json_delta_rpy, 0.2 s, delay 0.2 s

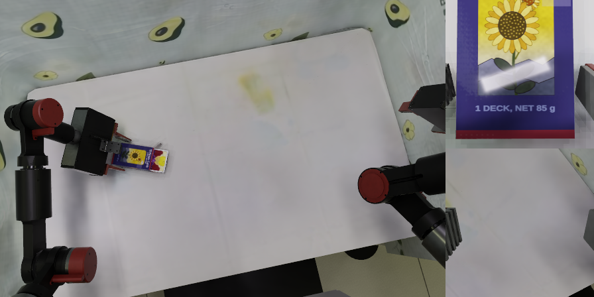R 346 -390 288, 30 1 -95, -62 -75 -20, 70. L 451 242 30, -15 -41 -90, -94 35 0, 70. Camera 222 24 976, 20 -4 -98, -20 -98 0

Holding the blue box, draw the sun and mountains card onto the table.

{"left": {"position": {"x": 0.1, "y": -0.4, "z": -2.5}}}
